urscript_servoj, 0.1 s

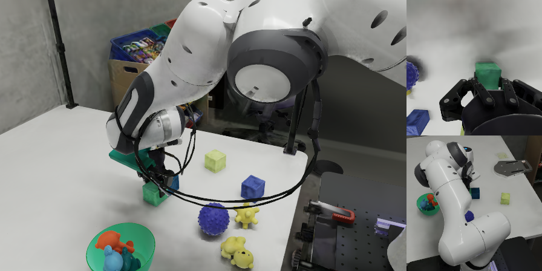R joints 17 65 -32 -88 48 139 68, 658 -129 36, 0 0 -100, 97 -23 0, 49. Camera 242 506 644, 33 -81 -49, -93 -38 0
servoj([0.3009, 1.1429, -0.5587, -1.5380, 0.8320, 2.4274, 1.1808])
rq_move(113)

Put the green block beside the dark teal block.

rq_move(213)
